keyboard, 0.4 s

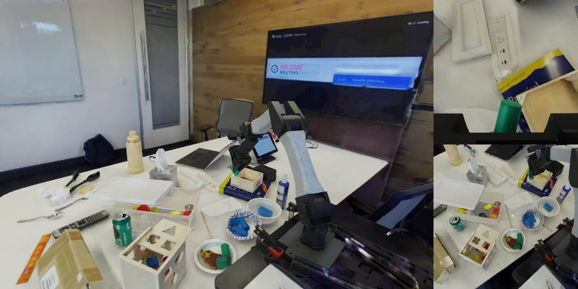R 118 484 995, -40 84 37, 82 15 56, 30. Camera 649, 1 33 94, 100 -3 0

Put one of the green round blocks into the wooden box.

> d19 f24 w53 k3 e11 j1 x11
